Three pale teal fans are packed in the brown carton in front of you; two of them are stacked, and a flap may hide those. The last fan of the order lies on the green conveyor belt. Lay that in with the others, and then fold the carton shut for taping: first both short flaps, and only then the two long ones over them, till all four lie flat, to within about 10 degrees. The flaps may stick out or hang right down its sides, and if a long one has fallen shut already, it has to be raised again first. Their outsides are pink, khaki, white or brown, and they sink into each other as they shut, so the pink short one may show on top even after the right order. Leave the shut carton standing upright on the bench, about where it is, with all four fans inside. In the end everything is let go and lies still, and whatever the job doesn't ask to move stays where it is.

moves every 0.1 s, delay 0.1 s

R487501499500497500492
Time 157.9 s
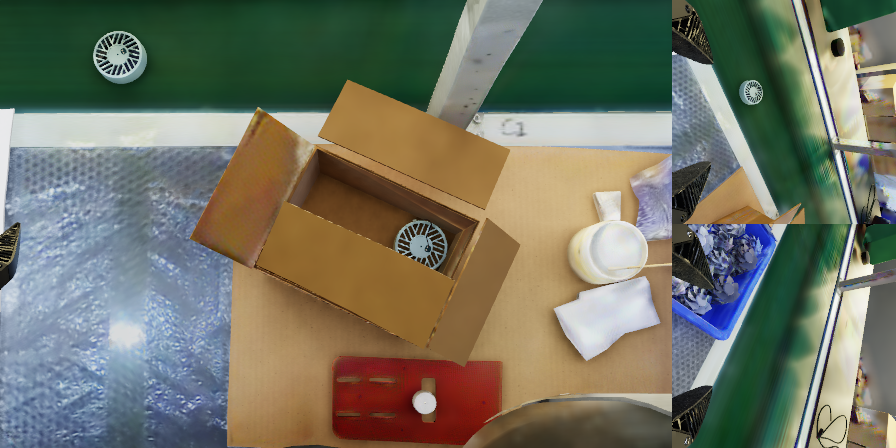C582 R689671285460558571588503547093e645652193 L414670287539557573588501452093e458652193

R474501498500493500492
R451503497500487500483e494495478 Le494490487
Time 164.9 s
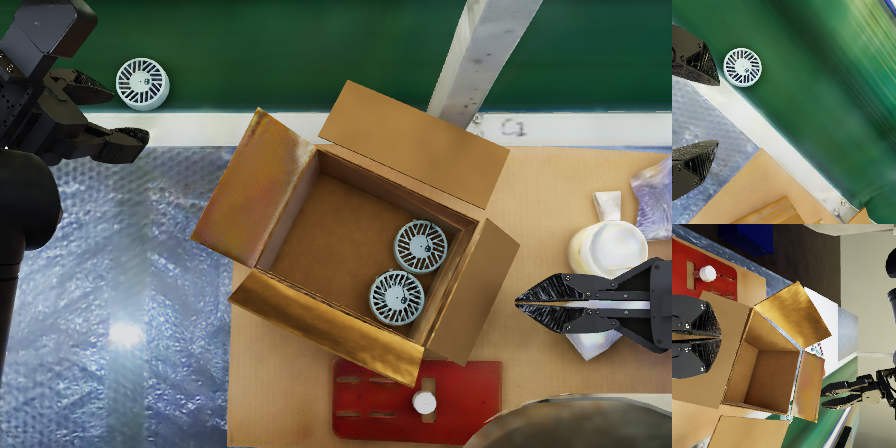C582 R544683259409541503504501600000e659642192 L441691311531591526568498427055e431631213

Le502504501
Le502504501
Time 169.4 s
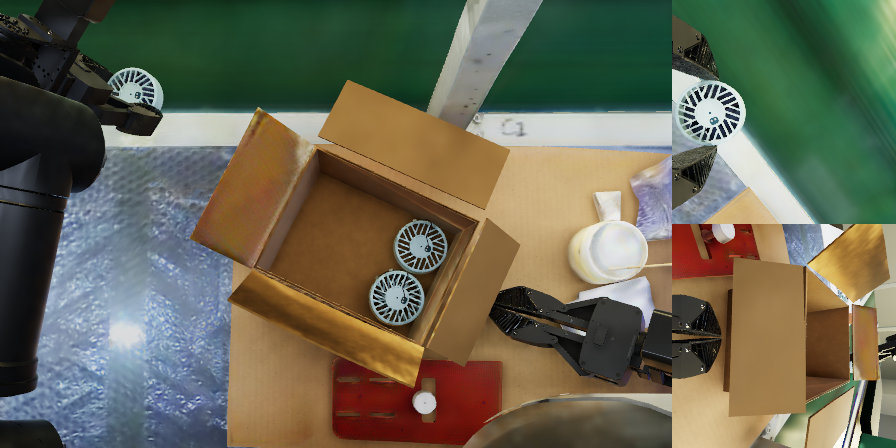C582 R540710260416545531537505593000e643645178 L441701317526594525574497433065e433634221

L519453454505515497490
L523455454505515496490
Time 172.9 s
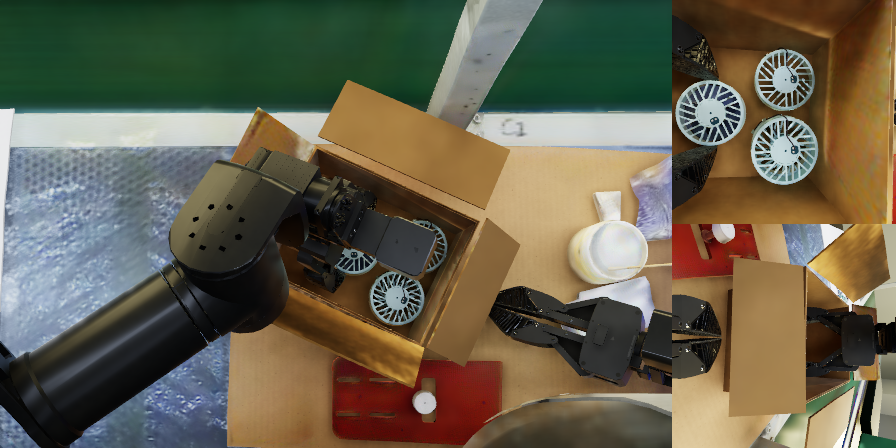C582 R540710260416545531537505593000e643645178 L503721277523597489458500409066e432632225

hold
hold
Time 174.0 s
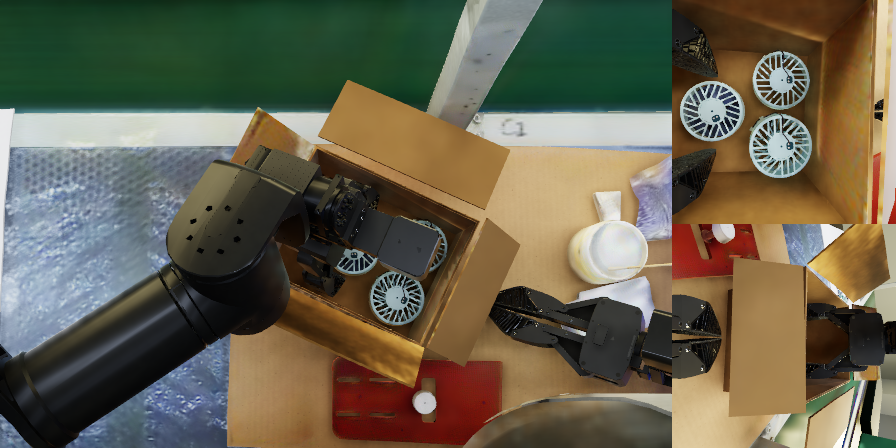C582 R540710260416545531537505593000e643645178 L504713276525596487458499409069e430629225

L490440507499497494466
L486431509498495491473
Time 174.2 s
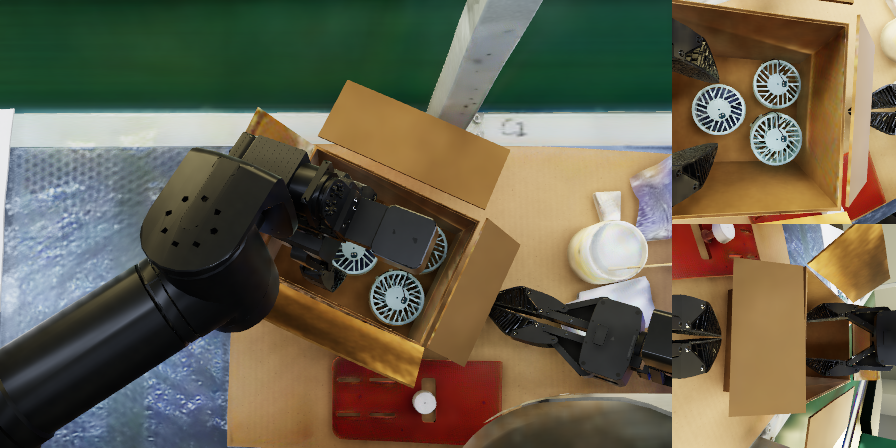C582 R540710260416545531537505593000e643645178 L504702275530594485460498408053e426621225

R496493501 L474446513499495493460
R496493501 L479461514500497494471
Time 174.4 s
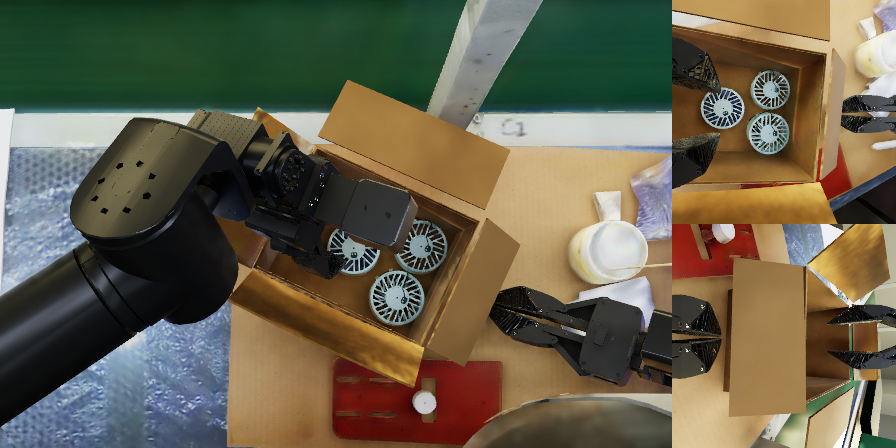C582 R540710261417546530537505593000e643645178 L501689278538591485464500407031e422609225

R493488502 L473455514498495492481e503514469
R495492501 L457459518499495485489e512546454
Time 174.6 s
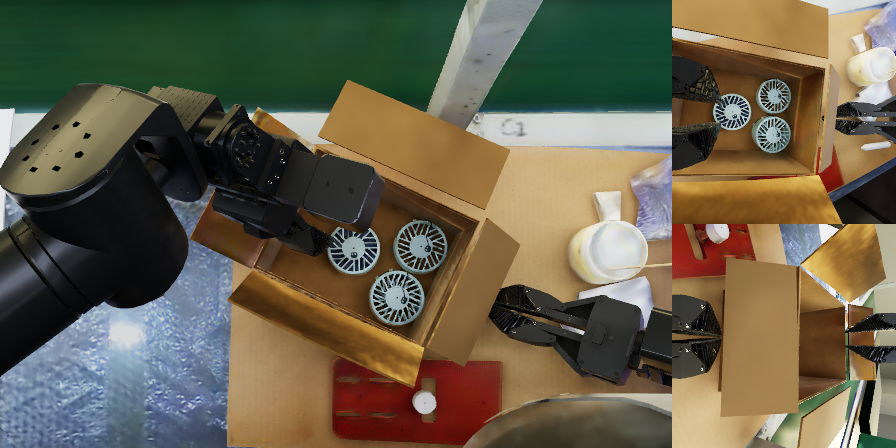C582 R539709261417546530537505593000e643645178 L496681279542589481464498407014e421608220

R495491502 L440471528502494481494
R501492499 L431488529502494482495
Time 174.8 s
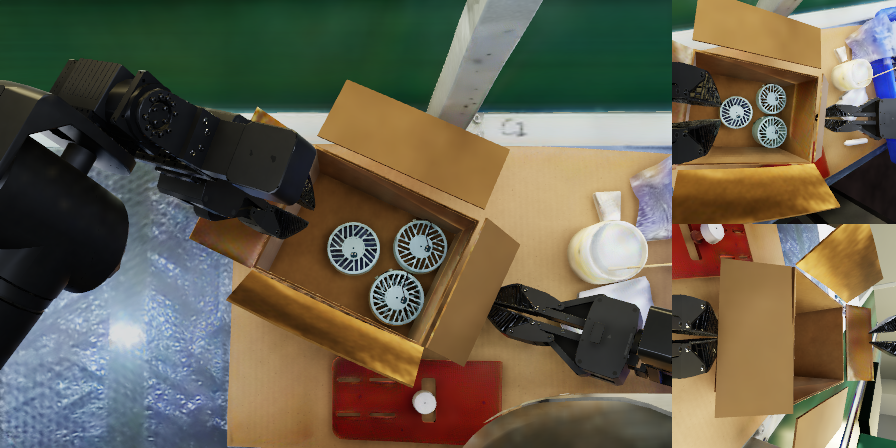C582 R538707261417546530537505593000e643645178 L485675284555582483466503406008e423614214

R504488498 L429495530502495483500
R511479494 L441514521501495482494
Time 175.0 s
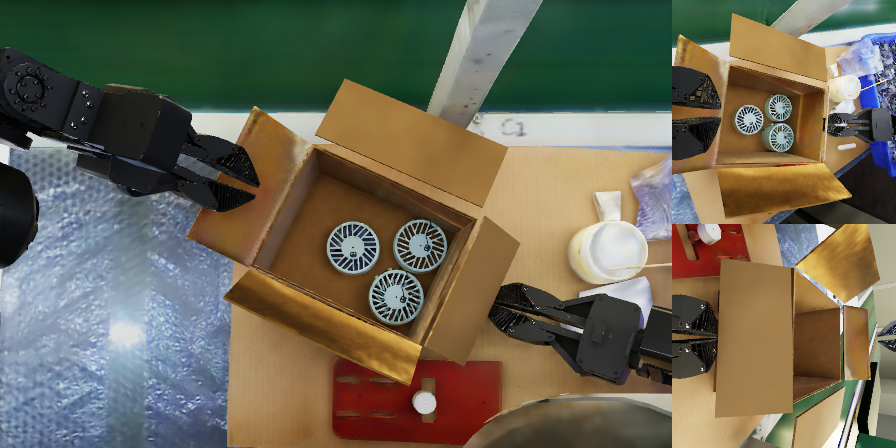C582 R539705261416545531537505593000e644644177 L472673290566573485469509405004e424617215

R515470492500500499500 L454530513501496482500e504512535
R511462493497495499500 L484536501499497487500e507517524
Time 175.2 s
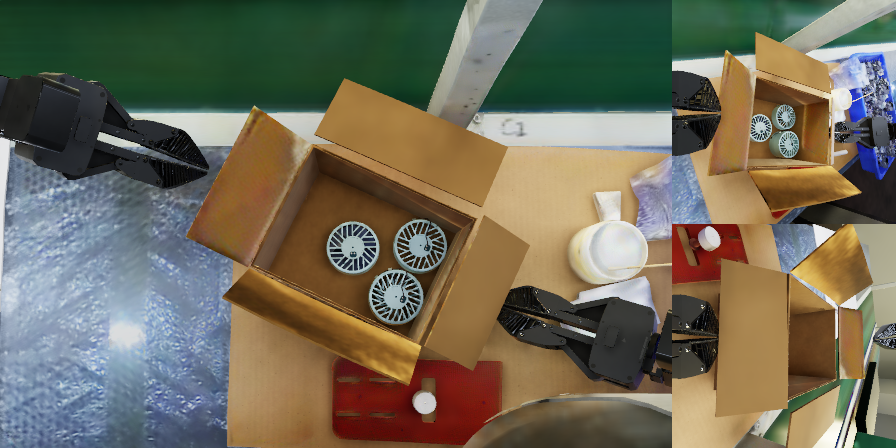C582 R542700259417546531537505593000e647641176 L463678293576563488473514405000e425619220

R505459494495490499500 L505535495499498494500
R496457504498487498500 L524517493500500496500
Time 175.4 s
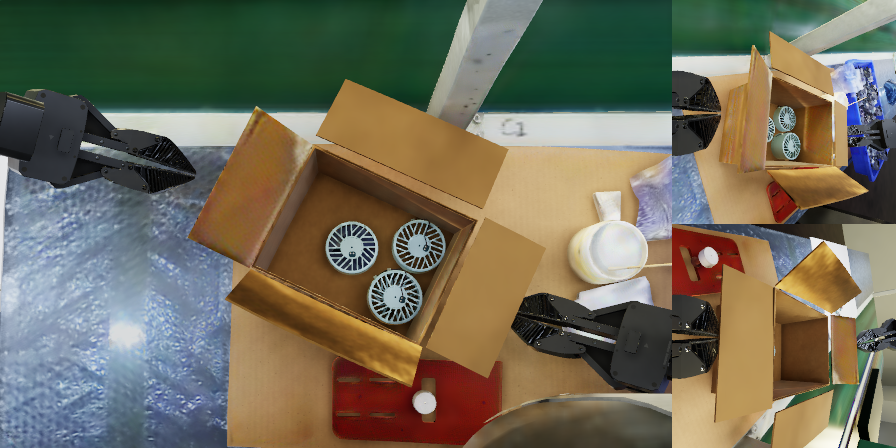C582 R543692257415549522530510595000e649640177 L463685292579560488475514404000e426622222

R487458509499486498500 L529502493
R476462514502485498500e485539557 L528483490500500501500e484460490
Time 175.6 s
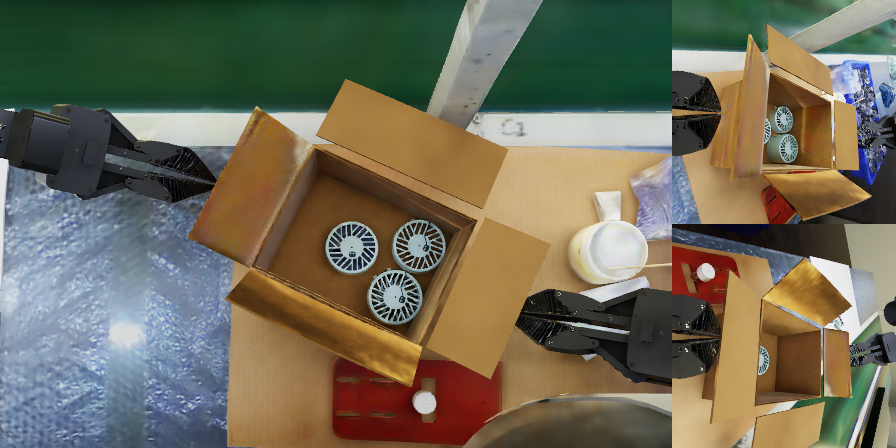C582 R542685258415551511521513597000e650645185 L469686291580558489476515404000e425620221

R470467518504483498500e477540572 L526471487499500502500e480441493
R465478519506480499500 L530475482495498503500
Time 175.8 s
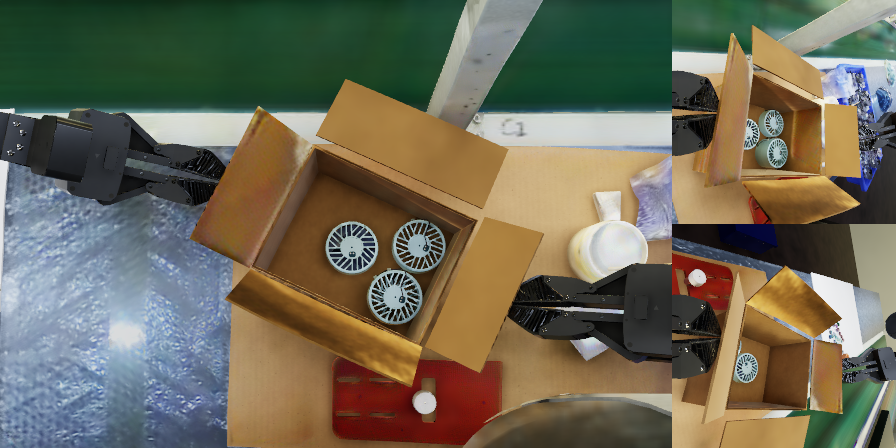C582 R536680260415553501509512599000e646653199 L474680289580559491478515404000e422612218

R463489522509478499500 L536485479492494503500
R467505520509478498500 L538495480491489502500
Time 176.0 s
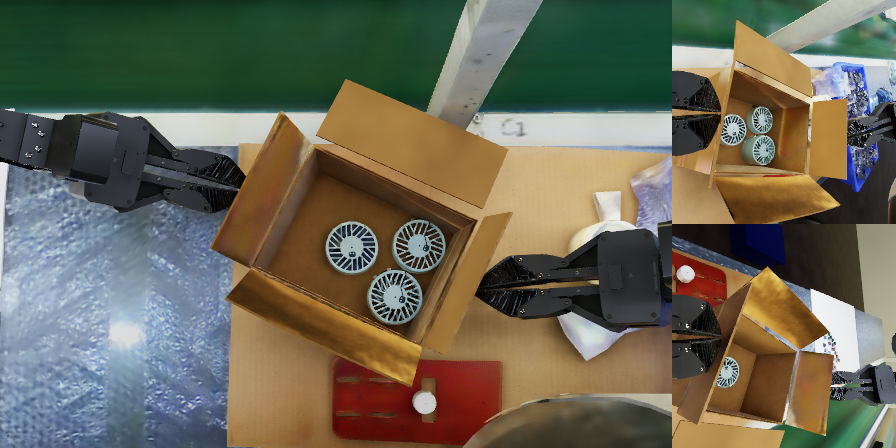C582 R529677264416554491493507600000e642657215 L481679285579561490482507402000e422608212

R470511519508478499500 L539502483492487501500
R477521515504487499500 L533513485495492500500
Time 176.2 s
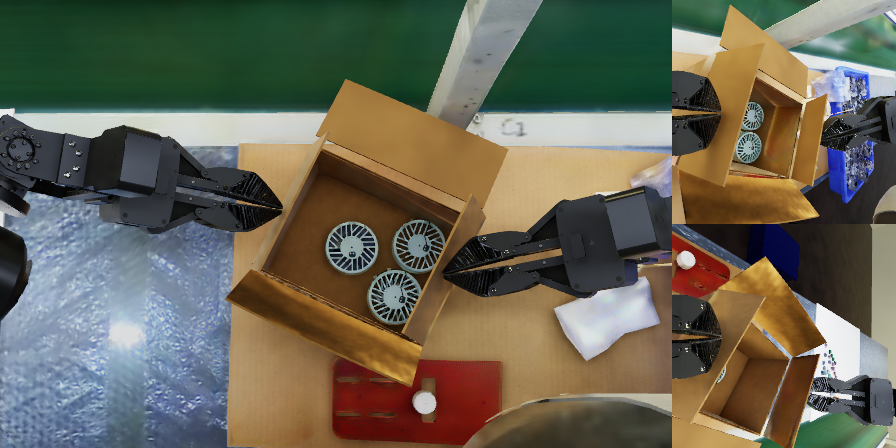C582 R523679268419555480477501597000e639659227 L488680281578562495493501400000e423610206

R482525512502495499500 L528520487499496500500
R489522504 L517521491
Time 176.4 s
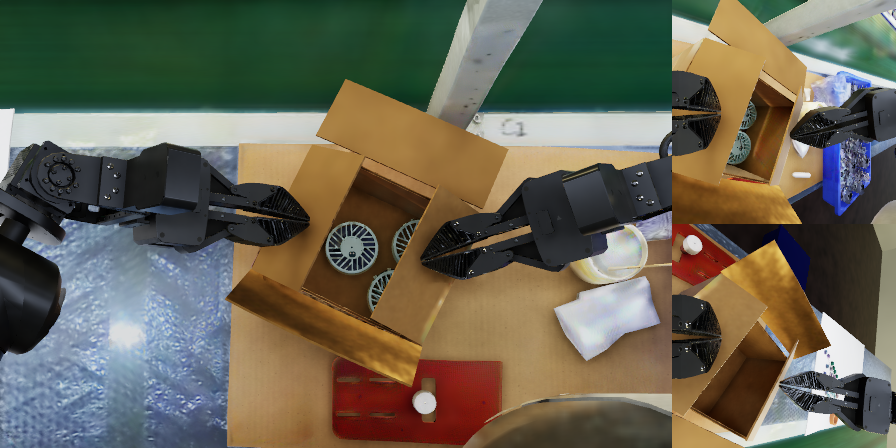C582 R519684270420556478473500596000e636659232 L493684279578562498496501400000e423611203

R495517503 L510516492
R498509501 L504509497
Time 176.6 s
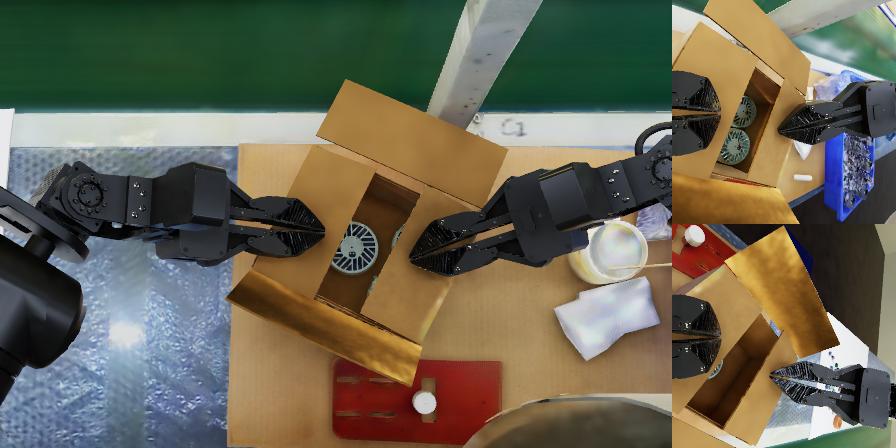C582 R518687271420556477472499596000e635659233 L496687277579562497497500400000e423611203

R500503500 L501502500
hold
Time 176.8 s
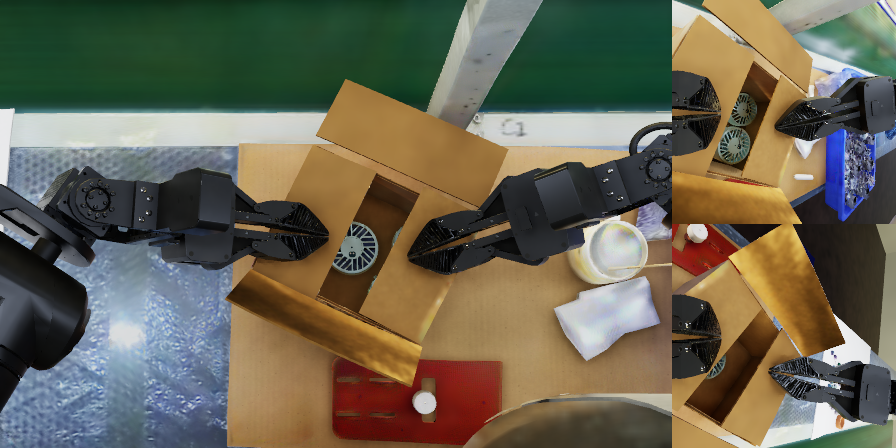C582 R518688271420556478473500596000e635659233 L496688277579562497496500400000e423611203

hold
R510492501499502502500 L491492503500497499500
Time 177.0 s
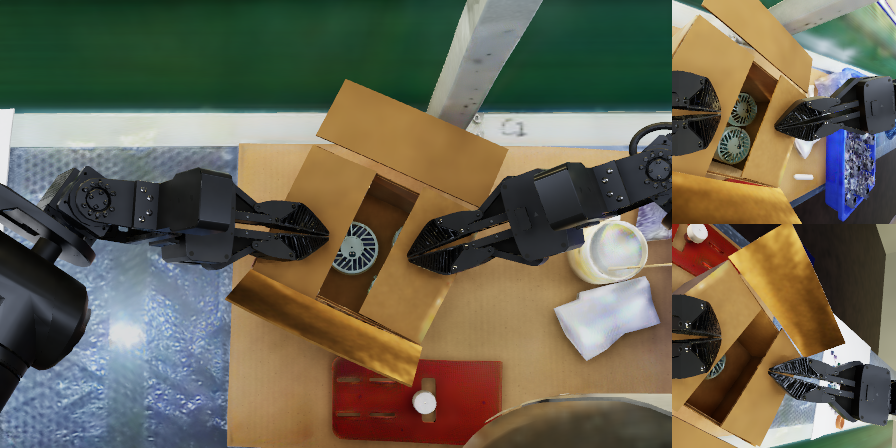C582 R518688271420556478473500596000e635659232 L496688277579562497496500400000e423611203

R519484502499504504500 L483483505500494498500
R538487514499506505500 L464482503501489496500
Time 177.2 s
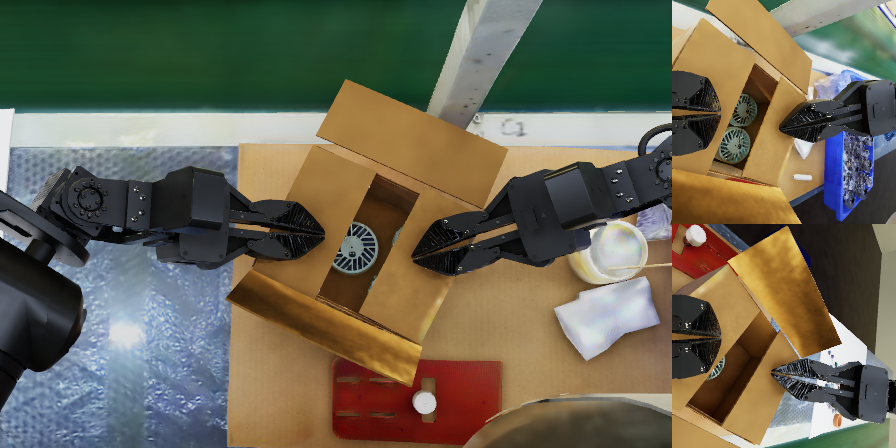C582 R521685271418554479475500597000e638658230 L493685278580561500500500400000e425612199

R552492523499508507500 L449483498502485494500
R559509536498510507500 L441489484502481494500
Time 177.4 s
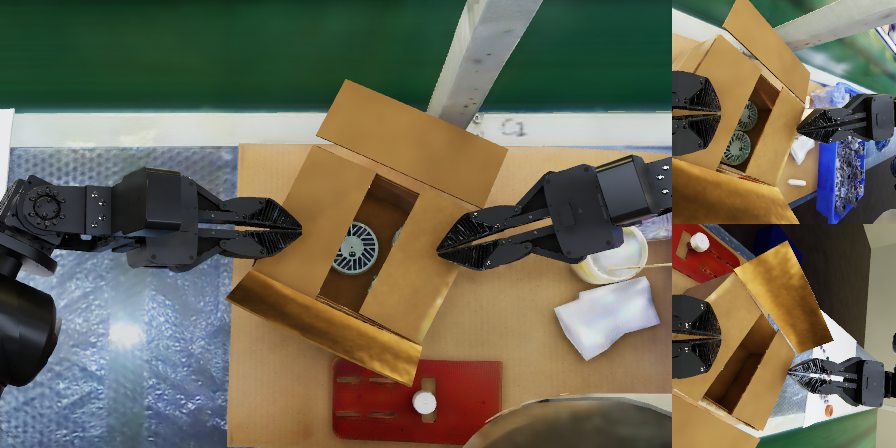C582 R531682275414549483479498598000e644656225 L483681278582557508509500400000e428614192

R557522541498510507500 L442491472502480494500
R544537546497510507500 L462493457501480493500
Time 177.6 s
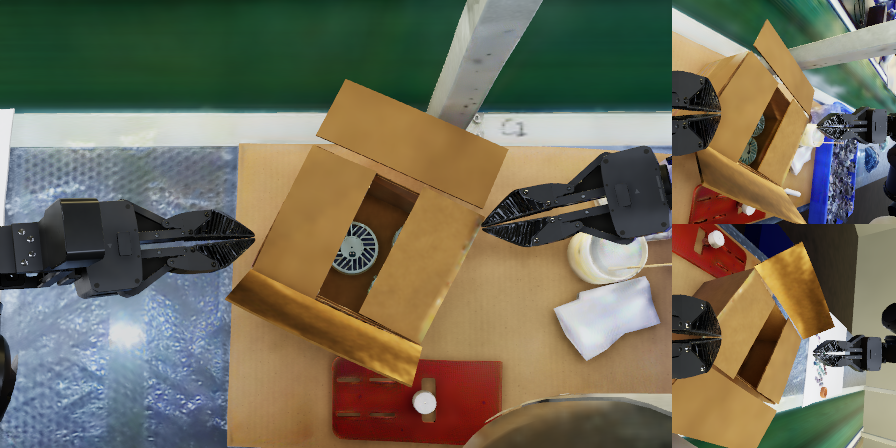C582 R542685283410543488485498599000e648654221 L472679273583553520523501403000e434615181

R530546549497510507500e482510502 L481493448501481494500e552498439
R502538538497508505500e470516509 L508496456501488496500e546496453
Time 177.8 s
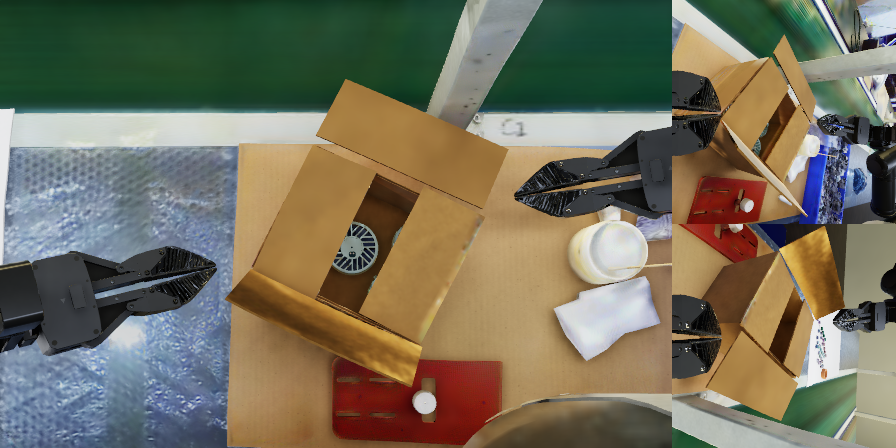C582 R549694292408538493492499600000e646656220 L467678262582549531536500407000e442615169

R481527529498506504500 L525499471501494498500
R465513514500502503500 L537500484
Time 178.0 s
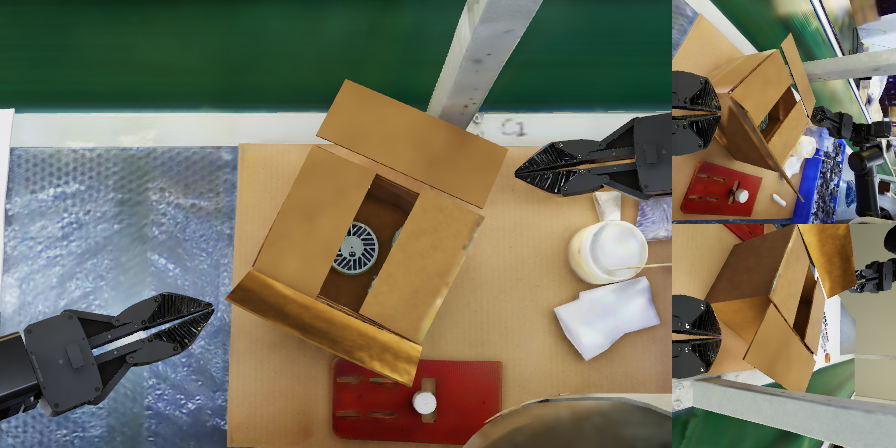C582 R545700298406535497496500600000e640659223 L471678256581547536540500408000e449613162

R462511503 L540503490
R473490502 L536497506
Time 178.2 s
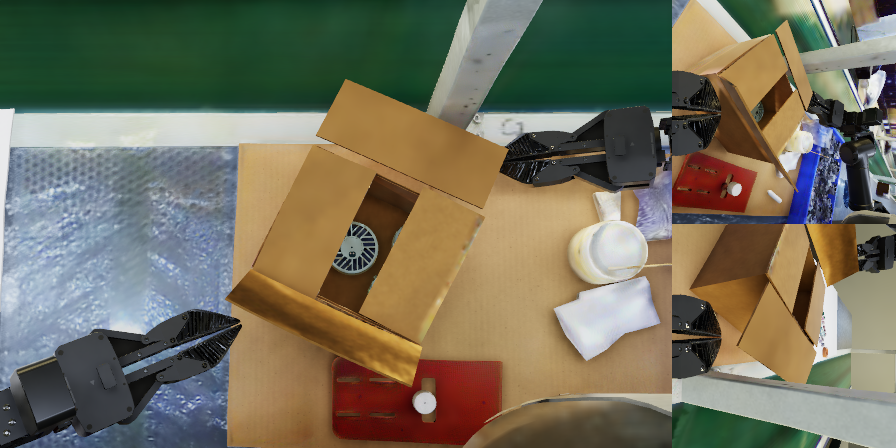C582 R538703299406535497497500600000e636660225 L479679254580548536541500409000e453612158

R487475506 L530491518500501500500
R496462508501497501500 L523490529499503503500
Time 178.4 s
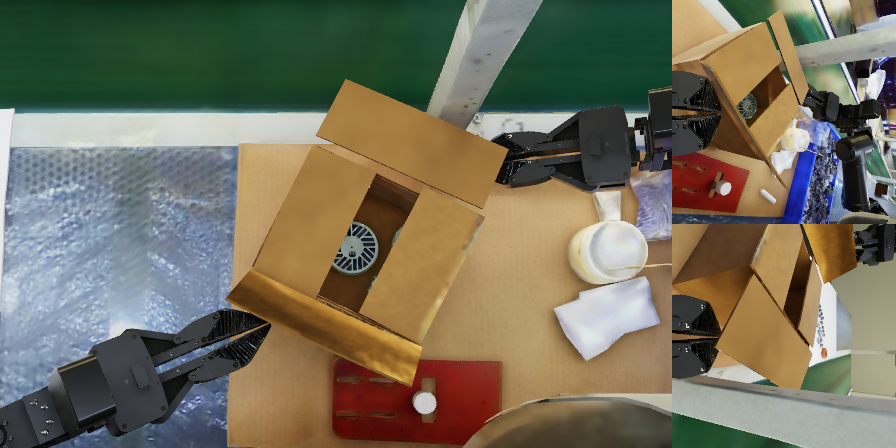C582 R535698300406535497497501600000e634661226 L484678257580548536541499409000e452612158

R500460505501494501500 L520493535498505505500e478511520
R499460500502492497500 L518500537499506506500e473517528
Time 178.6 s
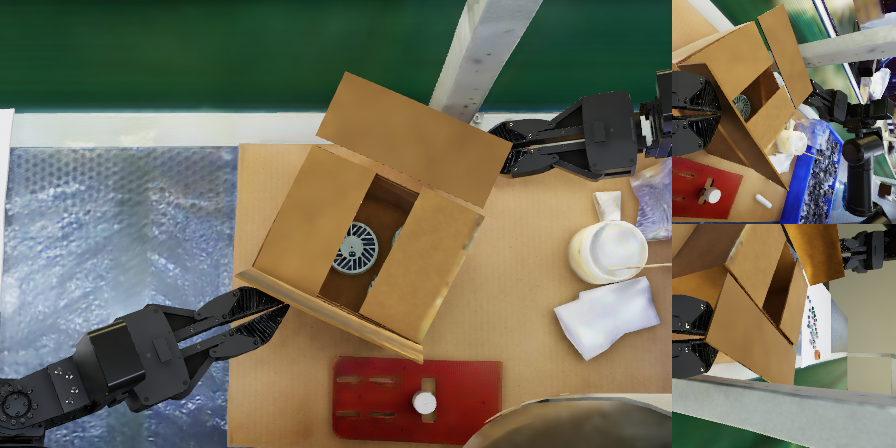C582 R534691300406534493493501600000e635660229 L488678263579552532539498408000e449614162

R497461494503491493500 L517506538499506507500
R491465482504490493500 L515515529499506506500
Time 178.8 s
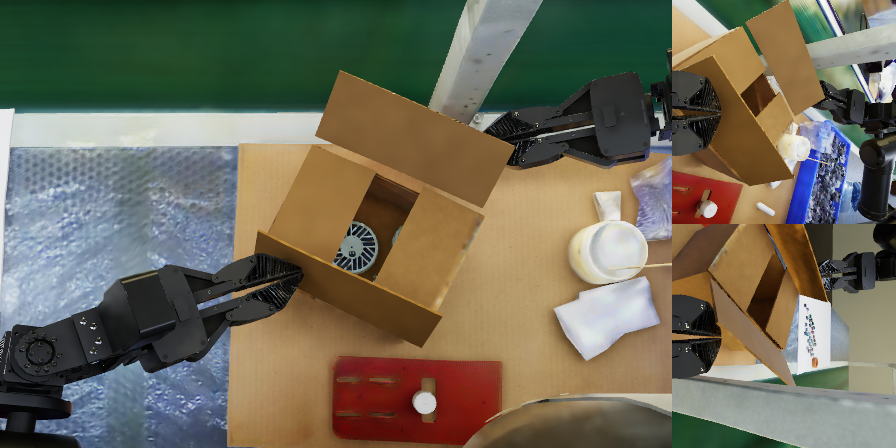C582 R534683299409539487487501599000e636659233 L491680271577556529536499407000e443616169

R488471475503491494500e498498511 L513520523499506505500
R486482468502491493500e495500507 L507520512498503504500
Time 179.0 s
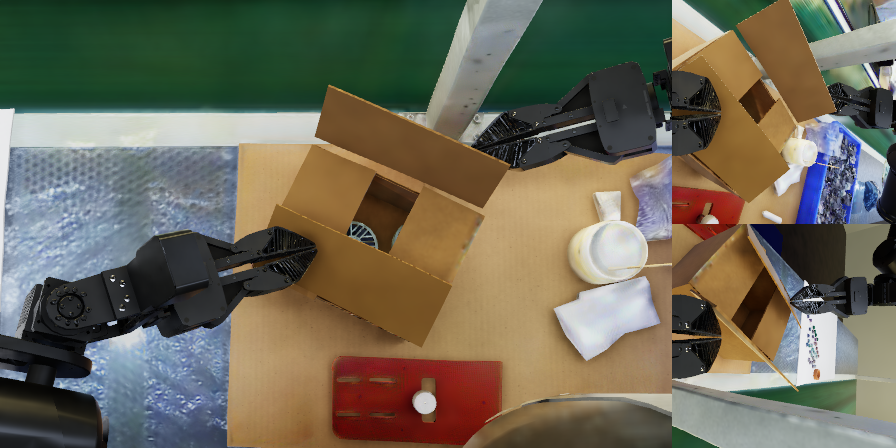C582 R532678294412544482481501598000e636658235 L494684275576559526533500406000e439618175

R484488465503490493500 L504515506499502503500
R484501464504491492500 L502508502
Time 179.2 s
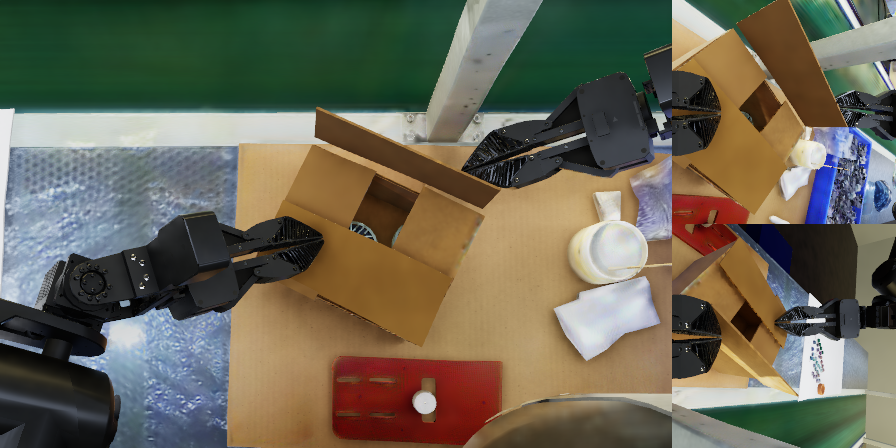C582 R529676288416549477474501597000e636658237 L495687276575561525531500405000e437619178

R484510466504492492500 L501502501
R488519472503495493500
